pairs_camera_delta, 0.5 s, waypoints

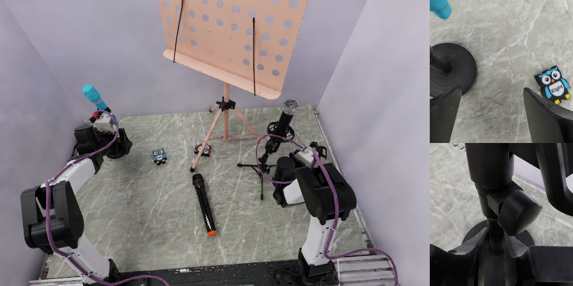R 355 67 976, 71 -51 49, 70 60 -39, 16. L -376 -1 982, 16 -40 90, 99 4 -16, 72. Camera 924, -2 -57 -82

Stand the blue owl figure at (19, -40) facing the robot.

R: position x=-1 y=-3 z=-1 rotation rx=+0.4 ry=-0.1 rz=-0.3 grip=-16 | L: position x=+75 y=+18 z=+16 rotation rx=-19.3 ry=-7.9 rz=-11.7 grip=+7
